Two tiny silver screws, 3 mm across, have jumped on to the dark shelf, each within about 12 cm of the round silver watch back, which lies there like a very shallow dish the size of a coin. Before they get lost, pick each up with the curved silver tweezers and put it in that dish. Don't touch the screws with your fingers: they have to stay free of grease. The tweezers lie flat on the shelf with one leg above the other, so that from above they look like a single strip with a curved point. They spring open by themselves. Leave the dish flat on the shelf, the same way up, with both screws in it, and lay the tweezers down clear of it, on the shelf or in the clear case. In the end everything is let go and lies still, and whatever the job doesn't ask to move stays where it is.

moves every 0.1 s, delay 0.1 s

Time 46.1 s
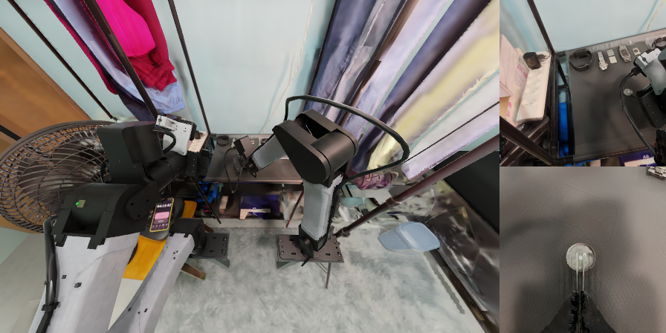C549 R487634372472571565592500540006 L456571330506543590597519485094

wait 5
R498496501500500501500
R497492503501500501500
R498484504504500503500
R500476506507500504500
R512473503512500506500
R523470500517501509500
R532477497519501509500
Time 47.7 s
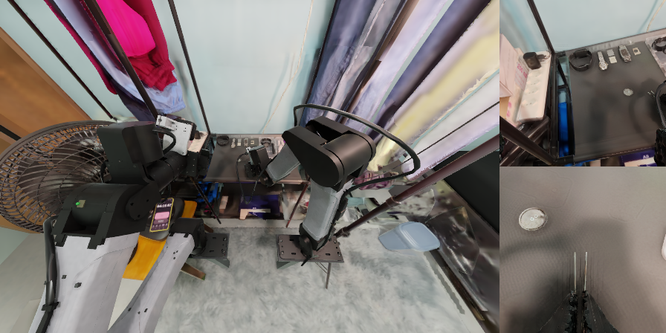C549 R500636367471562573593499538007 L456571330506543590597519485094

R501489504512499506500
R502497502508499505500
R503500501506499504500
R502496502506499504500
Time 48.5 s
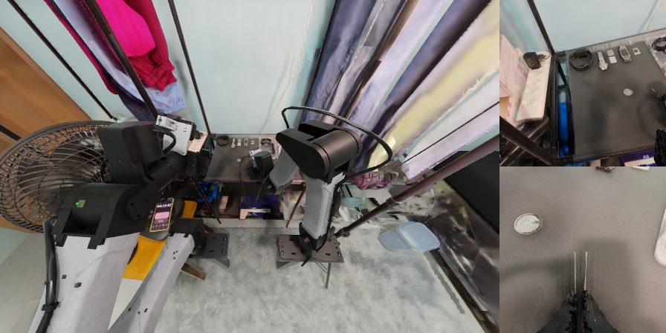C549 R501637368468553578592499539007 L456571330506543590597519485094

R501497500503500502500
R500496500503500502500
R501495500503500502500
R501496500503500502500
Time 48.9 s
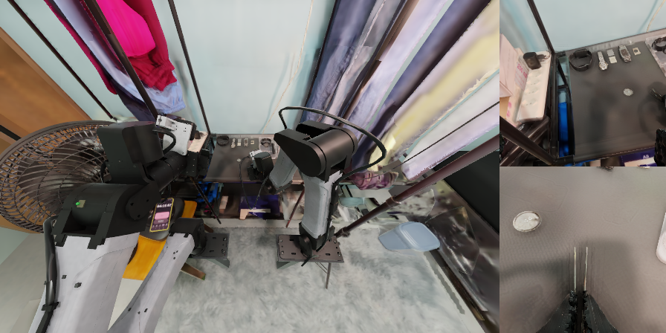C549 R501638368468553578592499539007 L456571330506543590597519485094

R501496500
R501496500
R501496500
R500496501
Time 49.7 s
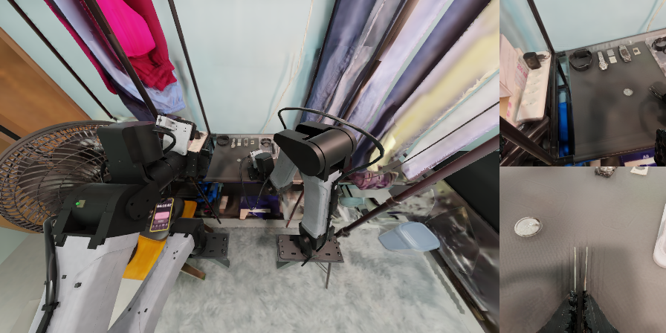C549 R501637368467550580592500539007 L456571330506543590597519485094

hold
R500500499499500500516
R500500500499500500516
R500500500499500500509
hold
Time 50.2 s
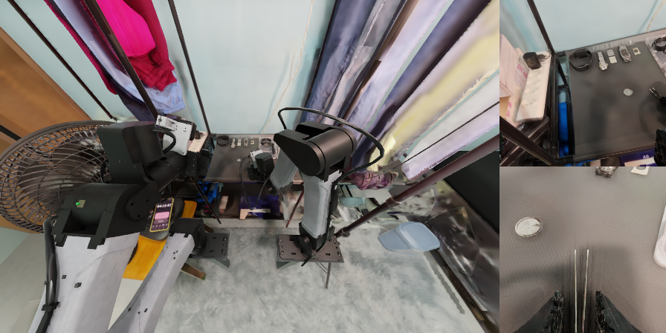C549 R501637368466550580592500539022 L456571330506543590597519485094

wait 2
R499494502501500501500
R497487505503500502500
R495477507504500503508
R493468508506500503508
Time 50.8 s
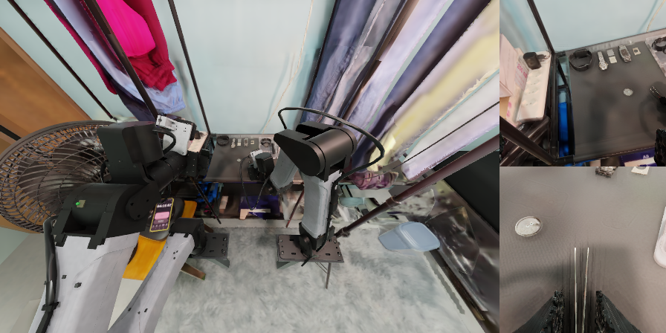C549 R501637368466550580592500539024 L456571330506543590597519485094

R495454503501501501535
R497444498495501499531
R502447490488502496540
R507460482481503492535
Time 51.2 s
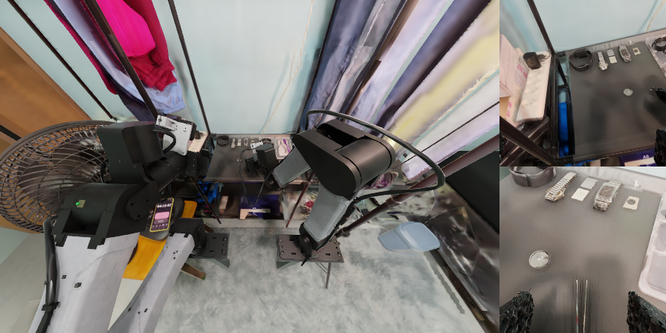C549 R500621369465547581592501539065 L456571330506543590597519485094

R512488474475503489523
R513506470473503488506
R512513473477502490500
R509509479483502492500
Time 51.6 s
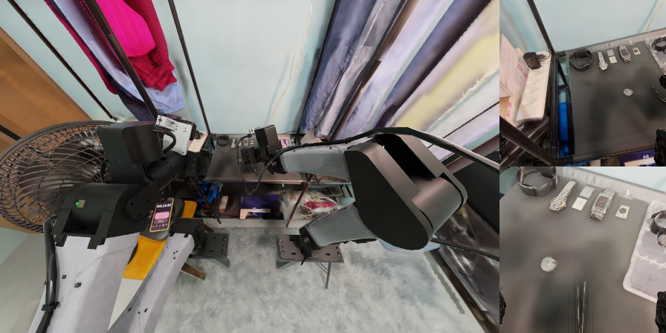C549 R502611365470560574593501538094 L456571330506543590597519485094

R504502487490502496500
R501496493495502498500
R499491498
R497488501
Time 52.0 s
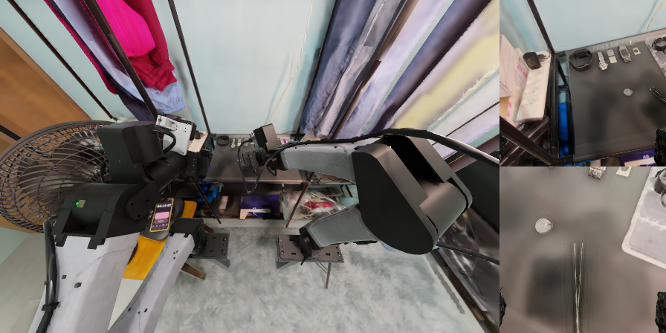C549 R505615360474571565593500537094 L456571330506543590597519485094

R496486503502502501500
R495485504503502502500
R496487504503501502500
R499493502
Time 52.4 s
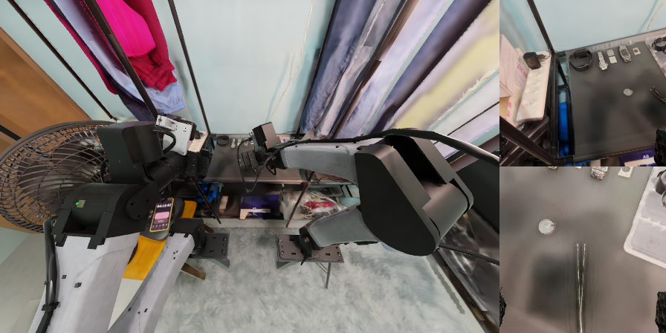C549 R504613360473571565593501537094 L456571330506543590597519485094

R502498501
R502500501
hold
hold
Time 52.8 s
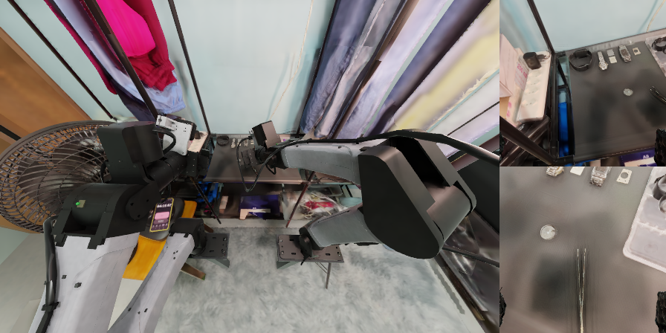C549 R504612361473570566593501536094 L456571330506543590597519485094

hold
hold
hold
hold
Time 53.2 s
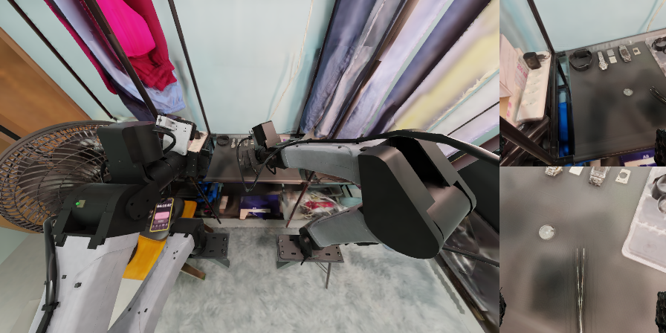C549 R504612361474570566593501536094 L456571330506543590597519485094

hold
hold
hold
hold
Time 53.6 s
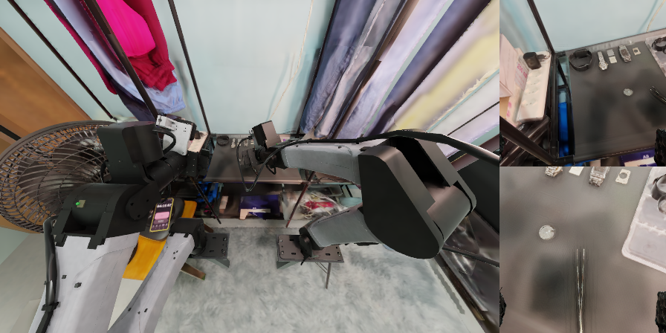C549 R504612361474570566593501536094 L456571330506543590597519485094

hold
hold
hold
hold
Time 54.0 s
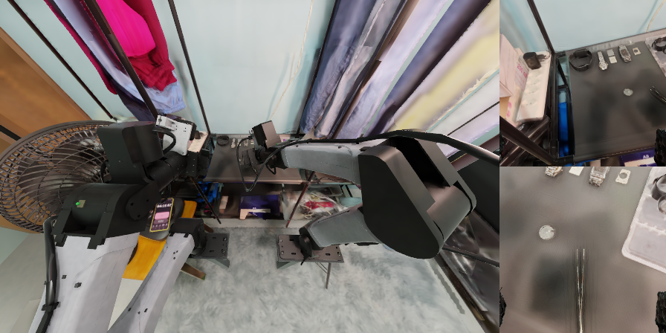C549 R504612361474570566593501536094 L456571330506543590597519485094

done
